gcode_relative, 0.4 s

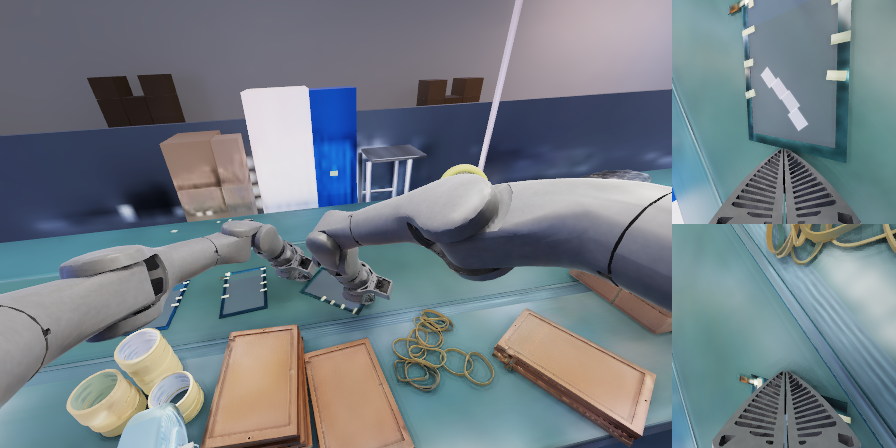R 503 -53 8, 47 -28 -84, -75 39 -54, 0. L 613 155 8, 51 -24 -83, -73 40 -56, 0. Base. Camera -115 26 632, 87 3 -50, 1 -100 -4

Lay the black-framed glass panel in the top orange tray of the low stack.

T1 G91 G1 X1.9 Y1.8 Z0.2
T2 G91 G1 X-1.4 Y-3.0 Z0.3
